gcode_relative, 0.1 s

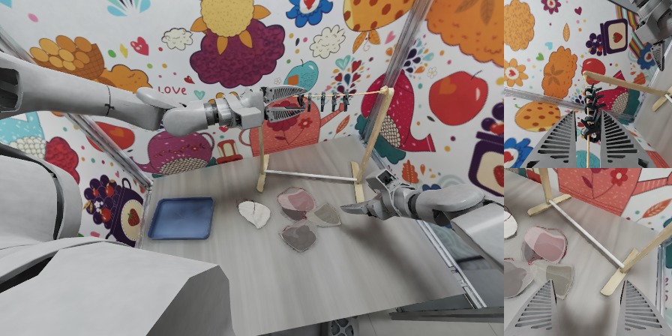R 441 -151 142, 47 31 -83, 70 -70 14, 119. L 553 67 454, 49 -85 -17, -34 0 -94, 44. Base. Head 15 54. Camera 52 41 818, 55 24 -80, 22 -97 -14

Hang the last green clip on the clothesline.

T2 G91 G1 X0.0 Y0.0 Z0.0 A0.0 B0.0 C0.0 S45.1
